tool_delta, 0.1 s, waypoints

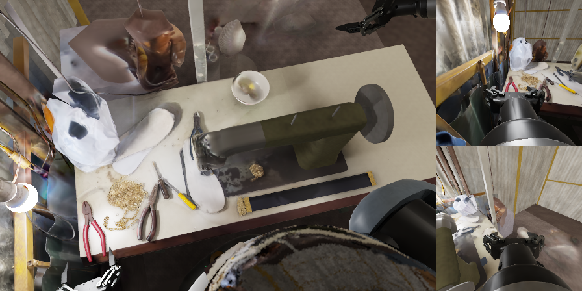R 309 642 598, -71 59 38, 45 -3 89, 103. L -321 859 38, -31 45 84, 94 1 34, 102. Camera 927, 0 93 36, 100 0 0

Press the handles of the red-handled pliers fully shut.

done
